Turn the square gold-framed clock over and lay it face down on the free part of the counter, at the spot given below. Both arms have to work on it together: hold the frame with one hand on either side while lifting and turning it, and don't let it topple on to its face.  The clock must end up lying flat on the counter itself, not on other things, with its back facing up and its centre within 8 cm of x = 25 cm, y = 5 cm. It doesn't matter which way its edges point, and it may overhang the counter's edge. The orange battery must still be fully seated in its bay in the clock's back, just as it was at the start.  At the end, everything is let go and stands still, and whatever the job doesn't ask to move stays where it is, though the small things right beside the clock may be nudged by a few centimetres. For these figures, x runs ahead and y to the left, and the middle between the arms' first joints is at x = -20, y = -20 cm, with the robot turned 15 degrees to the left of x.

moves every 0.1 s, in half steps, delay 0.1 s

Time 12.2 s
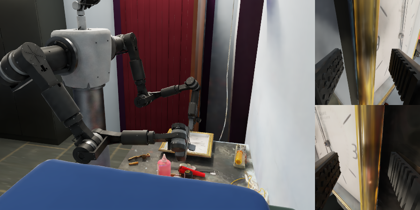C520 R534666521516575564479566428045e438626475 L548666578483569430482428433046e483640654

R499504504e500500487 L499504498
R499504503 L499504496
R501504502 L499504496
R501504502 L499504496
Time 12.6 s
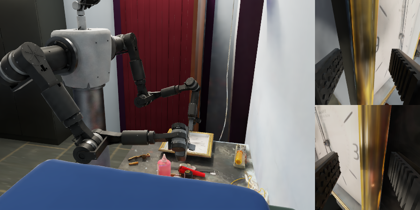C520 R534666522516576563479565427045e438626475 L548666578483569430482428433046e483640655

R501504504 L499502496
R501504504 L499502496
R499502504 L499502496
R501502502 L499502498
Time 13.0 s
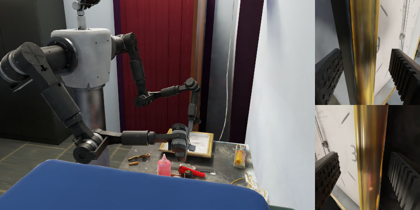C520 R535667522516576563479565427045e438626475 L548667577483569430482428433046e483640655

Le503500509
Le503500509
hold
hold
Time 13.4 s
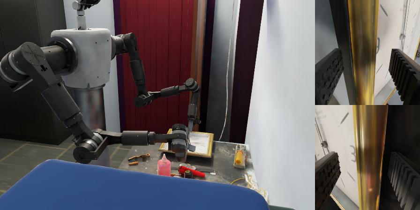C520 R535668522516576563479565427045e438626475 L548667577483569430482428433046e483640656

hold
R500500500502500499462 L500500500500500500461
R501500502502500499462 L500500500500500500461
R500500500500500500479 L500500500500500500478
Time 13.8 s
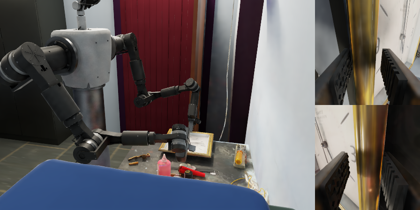C520 R535668522516576563480565427023e438626475 L548668577483570430483428433023e483640656

R500500500500500500484 L500500500500500500484
R500500500500500500484 L500500500500500500484
R500500500500500500484 L499500498500500500484
R500492500 L500494500
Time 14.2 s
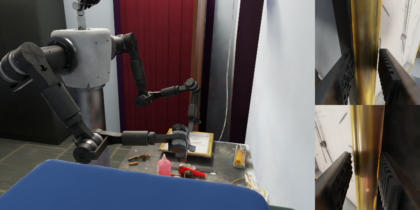C520 R535668522516576563480565427023e438626475 L548668577483570430483428433023e483640656

R500486500 L500486500
R496478501 L498478501
R494470502 L494470502
R492472503 L492472501
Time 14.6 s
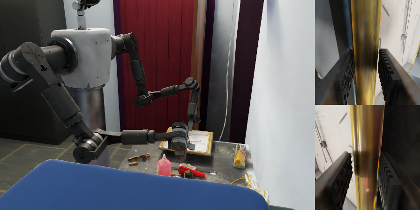C520 R534665522516576563479565427023e438626475 L547665578482570430483428433023e483640656

R491476503 L492476501
R496488501 L496486501
R500498500 L500496500
hold
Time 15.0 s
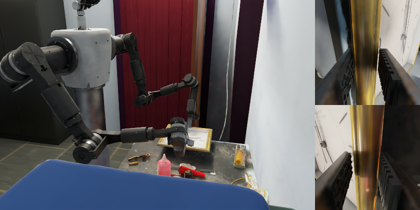C520 R533661522516576563479565427023e437627475 L546661578482570430483428432023e483640656

hold
R500488500498500490490 L500490500497500491490
R500476500495500481490 L500478500495500481490
R496468499494502472490 L500468500490502474490
R496460499494502466490 L501462497487504469490
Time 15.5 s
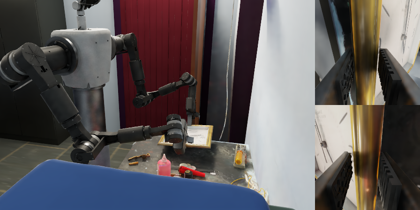C520 R534655522527574561488566425023e432630475 L547656578492568427473428436023e480642657

R492458501495502463490 L500460500484506468490
R489456504497502463490 L501456502482508468490
R483456506500502466490 L499458504483508470490
R479460507500502466490 L498460505481510471490
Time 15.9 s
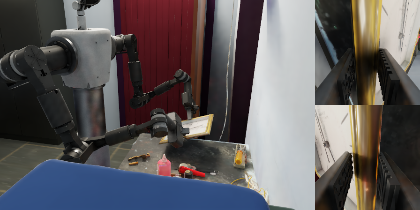C520 R533647523546567559503565424021e422636475 L548647578503561420455430445022e474644657

R478462510500500466490 L495460508479512471490
R475462513500498466490 L495460508480514473490e449472299
R477462513501498468489 L497446491470512477490
R473466514501496468489 L496448495473512478490
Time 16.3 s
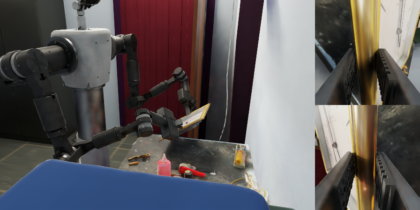C520 R529636525564550559523561424018e409643475 L546638581506545411433436464019e467643640

R472466517501494468489 L493462509479516478489e505510538
R470468517502494470490 L493462509477518477489e510514564
R500500500500500500491 L500500500500500500489
R500500500500500500491 L500500500500500500490
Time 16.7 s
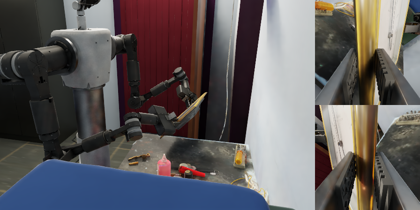C520 R524632528567540562534559426016e400646475 L546636583504540408426439470018e467643641

R504488501500498487492 L490464474477512485489
R505514496 L490476474481516483491
R500512487 L503506501497504497491
R502502506 L489496481492512495492
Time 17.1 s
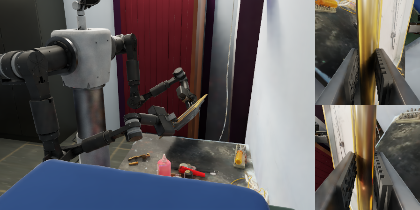C520 R526629526570536562538555426016e400646475 L547633582505532405422442477016e466642638

R500504500 L497502497
L501500502
R497500497 L503498501
hold
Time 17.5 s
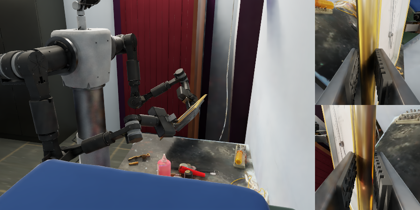C520 R526630526570536562537556426016e400646474 L546633581503531405422442478015e467642639

hold
Le500510534
Le500510534
L498506505
hold
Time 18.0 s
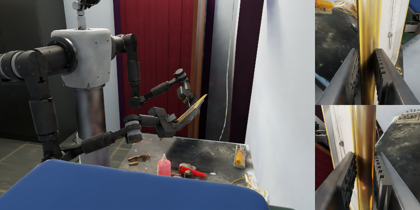C520 R525631525570536562537556426016e399646474 L546633581503531405422441479015e467643642

hold
hold
hold
hold
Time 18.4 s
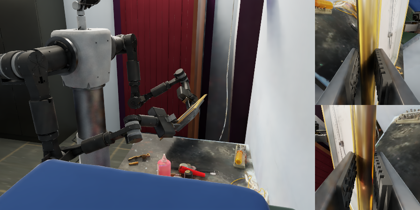C520 R525631526570536562537556426016e399646474 L546633581503531405422442479015e467643642

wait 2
R498494501500500494490 L501496497497504497490
R496488499500500489490 L504490494493508492490
R493484498499498485490 L509484495489514487490e530500540
R491480499499498479490 L510480492486518484490e539498550
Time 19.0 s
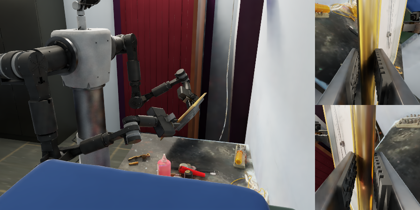C520 R525629525572532562541553426015e397647473 L547631581500527404418445485014e470643644

R489480500497496475490 L511482494485522482490
R488480502497492475490e478502470 L509478495482524481490
R488480502497490474490e485500463 L509476495482524481490
R486484503495490474490 L509478495482524481490
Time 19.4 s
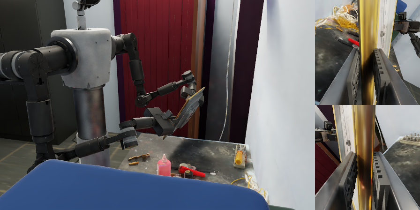C520 R523623525573517566556540427013e392647469 L549625579484513402409459509013e480641652

R485486505494486477490 L504480499482522481490e548482521
R484484508491484476490 L498480501482522481490e544482520
R484484510490482474490 L491484505484524480490
R483486512490480474490 L490482508484522478490
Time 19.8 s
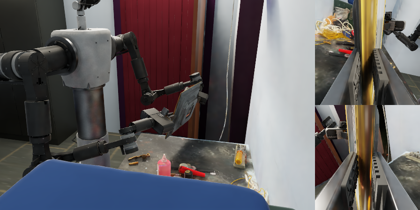C520 R520619527569508572569526432012e392647464 L548622579470504405408474527012e488637654

R483486512489480476490 L488484509484522478490
R483486512489478476490 L486486509484522478490
R485488512489478474491 L488486509486522478491
R488488513487478475491 L489488506487522477491
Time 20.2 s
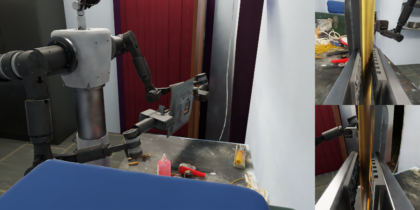C520 R516616530556502583583505444010e396645460 L545619581455499411411494545010e496633655

R488488513485478476504 L492488507487520475504
R490488512483480476500 L492488507487518475500
R490488512481480477490 L490490508489518474490
R490490512481478477504 L491490510489518474491
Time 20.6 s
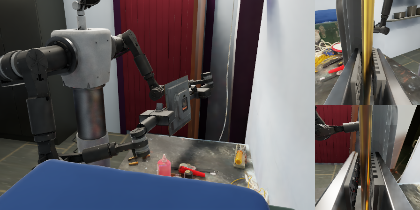C520 R512614533540504591590481461009e404641455 L542617583440502420421519559010e504627655

R489494510481480477500 L490494508488518472504
R491498510479482478490 L490500508490516472500
R493506509477480478491 L492508507492516473490
R495512508477480478491 L494512506492514471491
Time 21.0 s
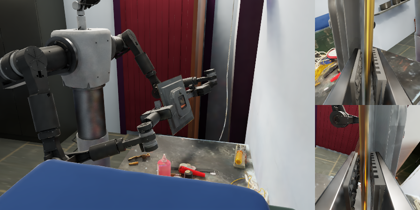C520 R510614535528512595591464478010e412637451 L540617585432508427434538565010e508623655

R499516504477482478491 L496516506492512471491
R503518503477482478491 L498520505494510470491
R505522502478482480491 L499524503494508472491
R504524501479484482491 L497526503496508476491
